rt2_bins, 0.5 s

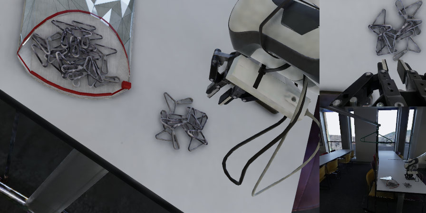R 630 -346 80, -1 -2 -100, 56 83 -2, 23. Camera 302 210 696, 38 -52 -76, -22 -85 47

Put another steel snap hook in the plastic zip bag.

0 124 118 127 128 128 126 188
